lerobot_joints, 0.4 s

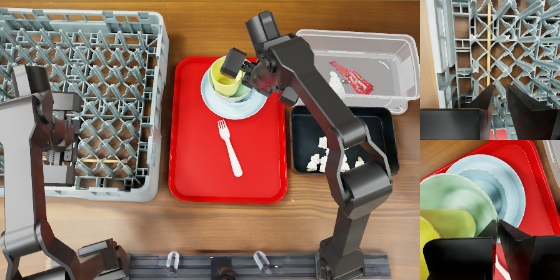R joints 22 116 98 -55 -1 45, 425 -78 120, 27 13 -96, -37 -90 -22, 1. L joints 16 81 72 -72 -2 -73, 254 328 169, 13 8 -99, 99 -2 13, 14. Camera 26 32 900, 31 0 -95, 0 -100 0
{"right_j1.pos": 21.7, "right_j2.pos": 116.0, "right_j3.pos": 98.4, "right_j4.pos": -55.2, "right_j5.pos": -1.0, "right_j6.pos": 45.3, "right_grip.pos": 2, "left_j1.pos": 16.2, "left_j2.pos": 81.0, "left_j3.pos": 72.0, "left_j4.pos": -72.4, "left_j5.pos": -2.1, "left_j6.pos": -73.1, "left_grip.pos": 16}

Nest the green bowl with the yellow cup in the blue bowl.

{"right_j1.pos": 20.7, "right_j2.pos": 116.3, "right_j3.pos": 96.9, "right_j4.pos": -52.9, "right_j5.pos": 0.3, "right_j6.pos": 51.1, "right_grip.pos": 0, "left_j1.pos": 16.2, "left_j2.pos": 81.0, "left_j3.pos": 72.0, "left_j4.pos": -72.4, "left_j5.pos": -2.1, "left_j6.pos": -73.1, "left_grip.pos": 18}
